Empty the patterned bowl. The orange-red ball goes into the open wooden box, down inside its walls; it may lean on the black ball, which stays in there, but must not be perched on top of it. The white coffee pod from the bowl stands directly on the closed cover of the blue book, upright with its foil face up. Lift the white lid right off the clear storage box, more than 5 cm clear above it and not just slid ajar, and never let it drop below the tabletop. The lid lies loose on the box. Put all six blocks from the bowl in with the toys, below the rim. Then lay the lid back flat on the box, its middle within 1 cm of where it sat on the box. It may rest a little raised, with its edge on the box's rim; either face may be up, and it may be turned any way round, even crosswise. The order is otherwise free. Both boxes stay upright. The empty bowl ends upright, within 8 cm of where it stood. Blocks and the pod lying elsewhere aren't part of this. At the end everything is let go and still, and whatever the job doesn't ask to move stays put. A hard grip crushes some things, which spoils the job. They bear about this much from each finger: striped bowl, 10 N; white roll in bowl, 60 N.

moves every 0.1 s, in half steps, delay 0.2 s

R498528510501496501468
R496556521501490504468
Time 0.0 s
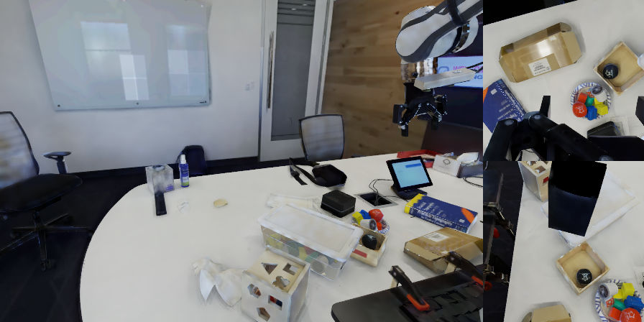C520 R638550445523597493403523496089e636453336

R495582530503486506470
R498574524501488507481
R501578524501486507490
R501580527503484509500
R498586530503482509500
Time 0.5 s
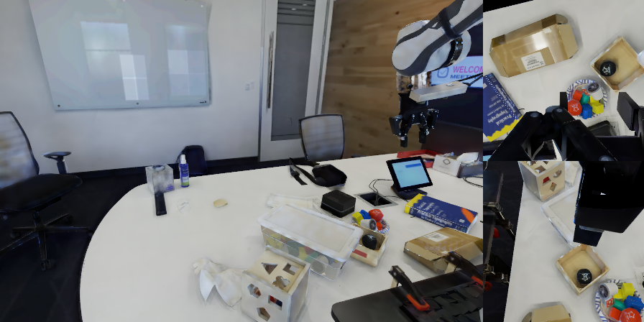C520 R637561450521598495403520491057e635453341

R498570521501486507500
R497572523503486509500
R496576527503484509500
R495586530504484510500
R497570523503488509500
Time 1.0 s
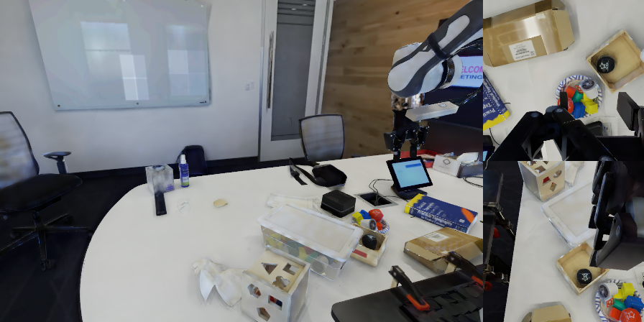C520 R636576455518598499403517482057e635455352

R497574523503486509500
R497576525501486510500
R495586530503484511500
R500568523503488509500
R501574527503486509500
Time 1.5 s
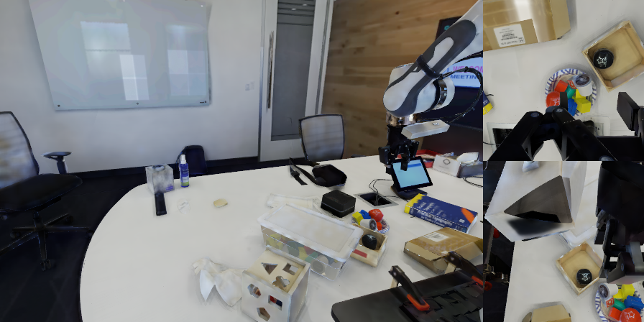C520 R635589460514599501404514475057e634457361

R500576531503486509500
R498584535504484510500
R500566531503486509500
R498572535503486509500
R497576540503486509500
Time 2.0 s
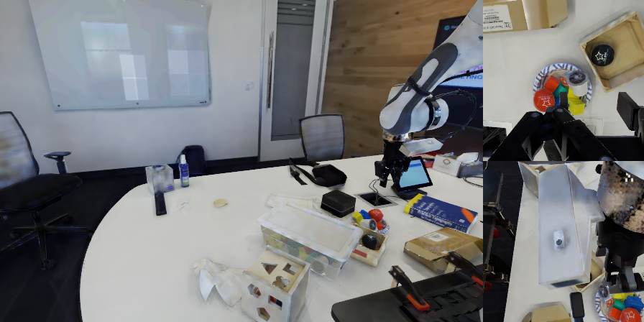C520 R635604463509599504406510468057e633462372

R493584544503484509500
R494570537504486507500
R494574537504486507500
R494572537503486509500
R493568535503486509500
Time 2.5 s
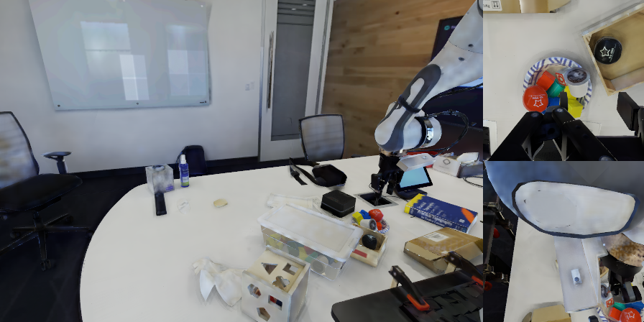C520 R634617468506600506409508460057e634469384

R493562535503488509500
R495548530503490506500
R494538528504492507500
R494530528504490507500
R494524525504490507500
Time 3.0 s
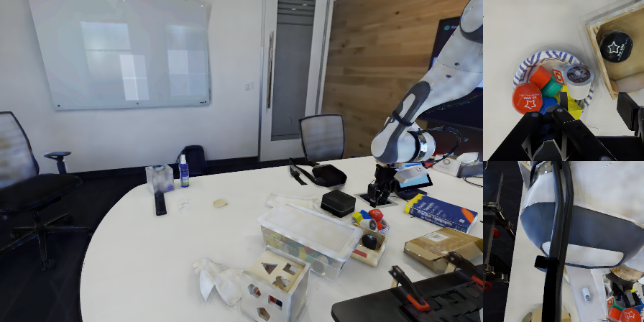C520 R634628472502600507411505455057e636476392

R496520524503492506500
R496520521503492506500
R496518521503492506500
R494518520503492506500
R496516518503494506500
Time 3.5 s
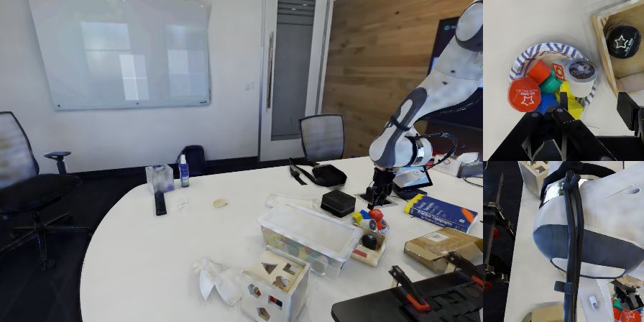C520 R633631475500600508413504450057e638480396

R496512516503496506500
R497508511
R497504508
R497502506
R497500506
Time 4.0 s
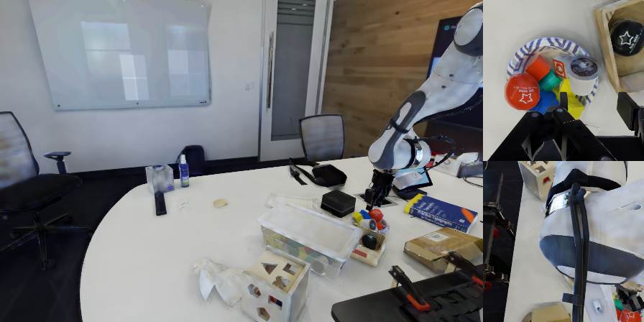C520 R633633477498600508414503449057e639482397

R497500506
R499500504
hold
hold
hold
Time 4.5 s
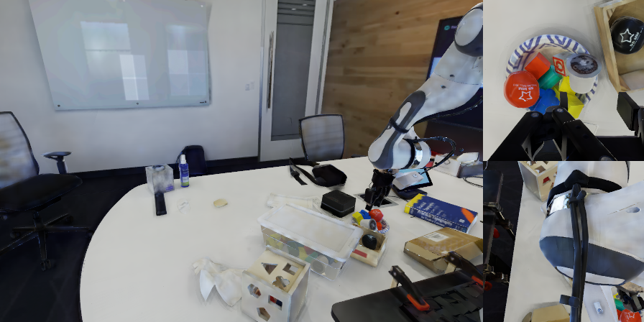C520 R633633477497600509414502448057e639482398

hold
hold
R500530503
R500560503499502501500
R500568503
R503574506500502503500
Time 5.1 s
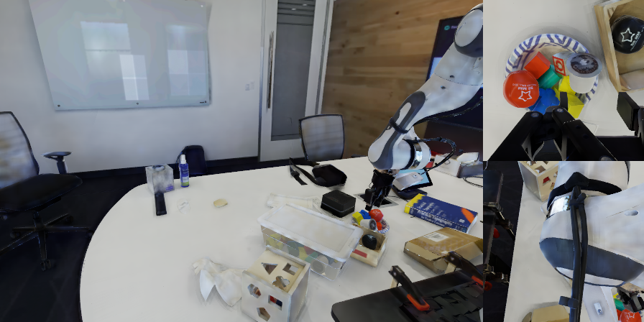C520 R632635477496600509414502448057e640484399

R503572509
R503550509
R500528508
R499510507
R500498506
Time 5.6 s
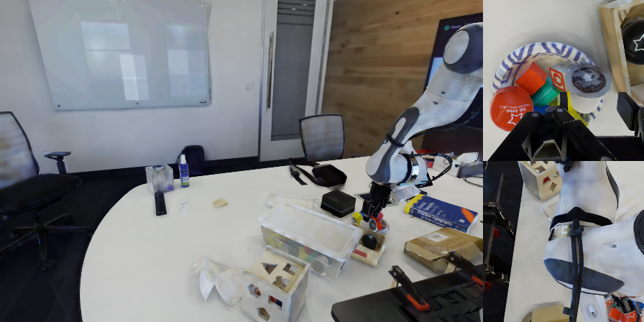C520 R633647477495599509414500449057e641492404

R500496503
R500496500
R500514500
R499532501
R499542501
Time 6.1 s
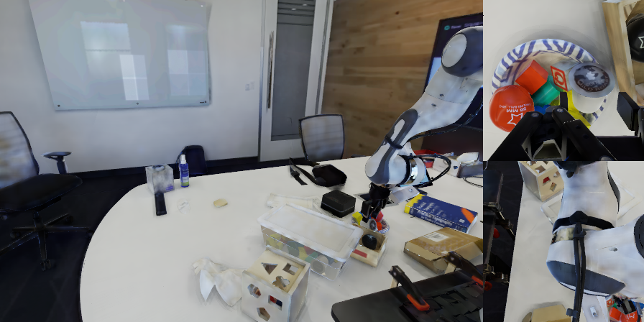C520 R633648478495599509414501449057e641494406

R499548504
R500536506
R500524506
R500510506499498499460
R501504504500498497460
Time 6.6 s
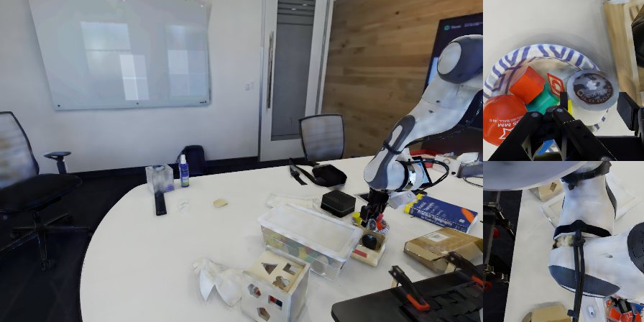C520 R632654478494599509414500450057e641497407

R501502504499498499460
R500502500499498499460
R501502499499498499462
R501502499499498499462
R501502499499500499462
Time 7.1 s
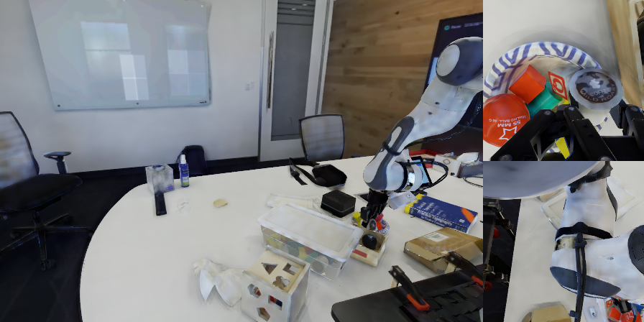C520 R632654479494599509414500449038e641498408

hold
R501486499
R503468497
R507442493
R513418487
R517394478
R524378465
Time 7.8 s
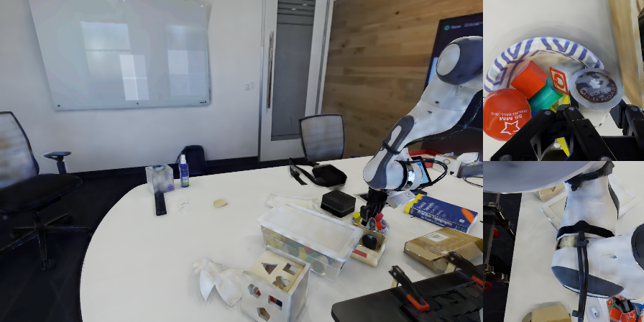C520 R632651481495599510414501449038e641496406

R519400459
R513430459
R505458462
R499478465
R499484470
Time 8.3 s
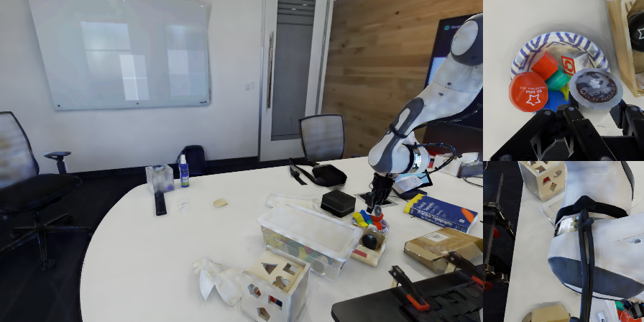C520 R635637480496599510414501449038e642486401

R500484475
R502482482
R503484489
R501488493
R500494497
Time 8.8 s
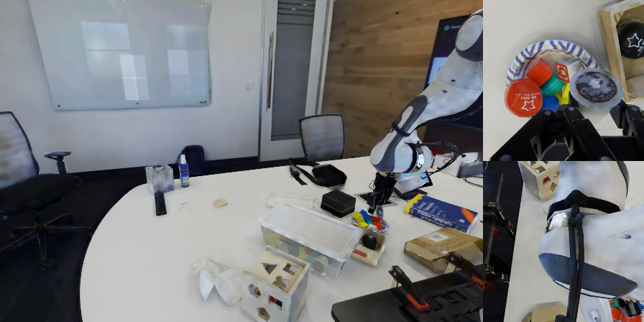C520 R635636477495599509414500449038e643484399

hold
R499504501
R500504503
R500504503
R500504503
R500504503
R500504503
R500504503
R500504503
R527506490509490494490
R555508479514482489490
R570508471519480487490
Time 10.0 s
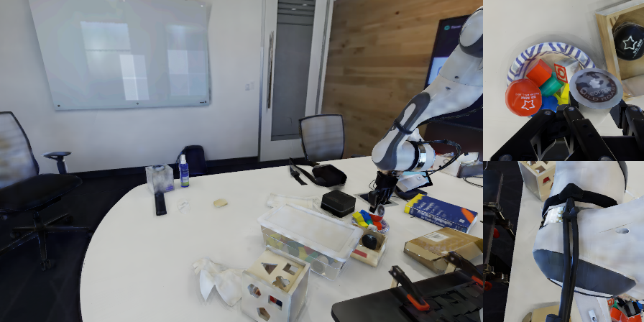C520 R635635476495600509415500448038e643483398

R584506468520478483490
R589500468523474480490
R578494474520476480490
R578490480519476476490
R579488487516474473490
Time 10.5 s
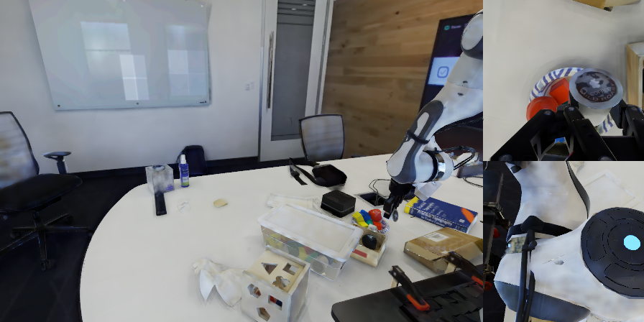C520 R651638470504598518424514437038e644483398

R569488494514476475490
R572492502512476472490
R579496509509476469490
R571498512507478470490
R575500522505478468490
